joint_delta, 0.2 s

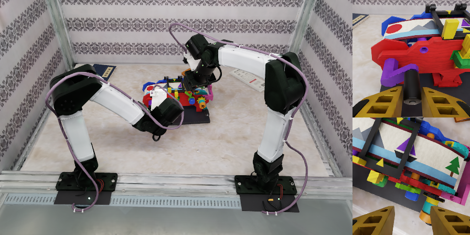R joints 39 93 81 -48 5 9, 326 -63 174, 44 23 -87, 46 -89 0, 34. L joints -65 91 38 6 -60 -41, 273 72 105, 93 7 -36, 7 -100 -2, 16. Camera -534 -14 820, 73 2 -69, 2 -100 0

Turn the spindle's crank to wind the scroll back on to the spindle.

R500500500500500500499 L520460480484445496495
